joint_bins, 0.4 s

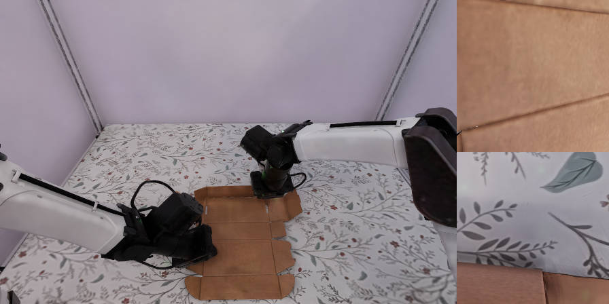R joints 44 127 97 -47 8 35, 356 -83 43, 27 6 -96, 15 -99 -2, 13. L joints -57 102 41 9 5 -66, 203 59 15, 27 -56 -78, 2 -81 58, 0. Camera -91 8 578, 77 2 -64, 2 -100 -2

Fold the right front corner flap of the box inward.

129 128 128 130 129 125 26 128 128 128 128 128 128 0
